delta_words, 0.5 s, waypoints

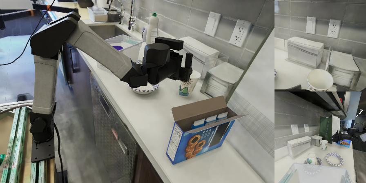R 202 308 626, 66 -3 75, 74 -12 -66, 74. Camera 463, 5 56 83, 100 -9 0

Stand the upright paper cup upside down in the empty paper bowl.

R right 12 down 90 near 12 tipnear 3 ccw 3 tipleft 10
